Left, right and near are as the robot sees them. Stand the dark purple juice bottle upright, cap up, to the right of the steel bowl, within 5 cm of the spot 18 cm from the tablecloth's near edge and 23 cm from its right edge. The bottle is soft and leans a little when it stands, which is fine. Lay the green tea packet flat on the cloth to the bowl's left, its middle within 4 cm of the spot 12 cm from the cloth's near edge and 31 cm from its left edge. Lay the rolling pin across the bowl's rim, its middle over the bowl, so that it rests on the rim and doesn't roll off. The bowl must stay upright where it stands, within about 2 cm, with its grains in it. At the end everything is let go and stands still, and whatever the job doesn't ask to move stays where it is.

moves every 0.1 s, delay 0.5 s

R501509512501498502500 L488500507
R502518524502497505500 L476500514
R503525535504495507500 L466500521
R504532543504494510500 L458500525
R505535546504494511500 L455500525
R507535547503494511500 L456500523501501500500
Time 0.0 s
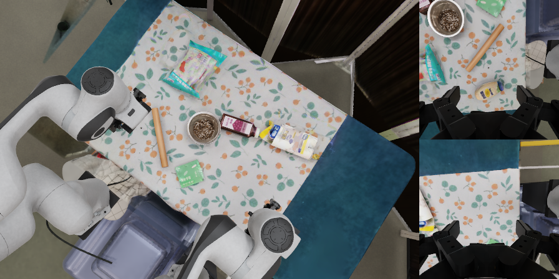C582 R529766229502600500438501422085e454684136 L430768308499600499436499423085e357683216

R507535548503494510500 L456500523
R508534549504493510500 L457500523
R507533548504493510500 L458500523
R508534548504493510500 L470500517
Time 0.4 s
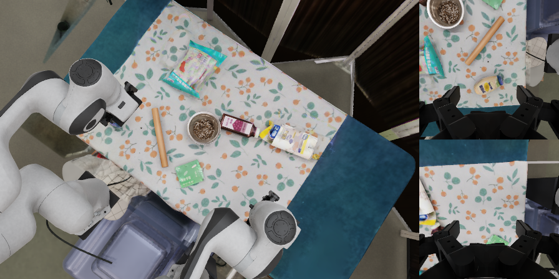C582 R529772236497600504440502420085e459681141 L422768313500600499438499422085e357683215

R508534548504494510500 L482500510
R508534547504494509500 L491501506
R508535548504494509500 L495501503501502501500
R509536548504493509500 L496502503
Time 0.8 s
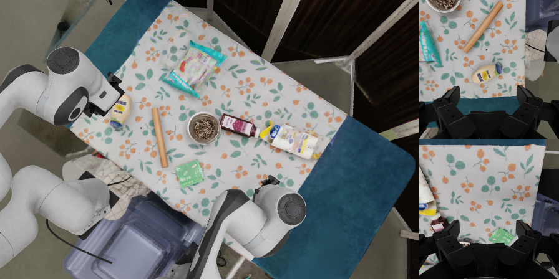C582 R529780248488599507444500417085e470676153 L410768320500600499438499422085e357683215

R509536548504493509500 L495502503
R509536548504493509500 L496502502
R510537549505494509500 L497502502
R509537548505494509500 L498502501
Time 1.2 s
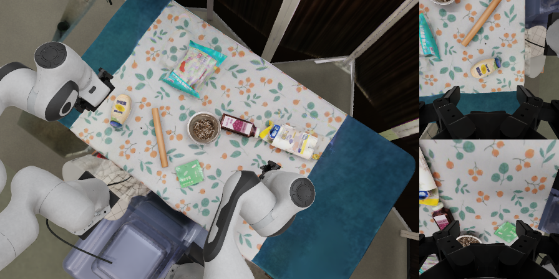C582 R530787259480597510448498414085e479675165 L405768322501600499438500421085e357683214

R509537548504494509500 L499502500
R508537548504493509500
R505536548504493509500
R503535549504493510500
